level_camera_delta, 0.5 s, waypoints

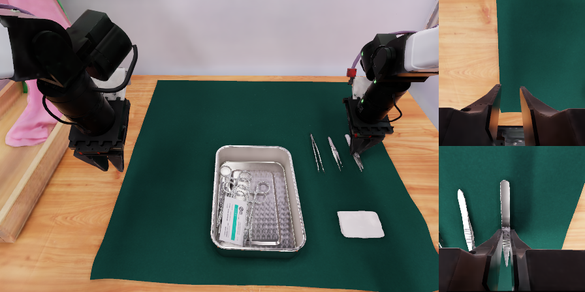R 308 476 469, 1 96 29, 100 0 -4, 9. L -191 374 338, 0 93 36, 100 1 -2, 25. Camera 494, -1 70 71, 100 1 0

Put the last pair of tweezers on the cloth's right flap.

R493466496500500500515 L500500500500500500501
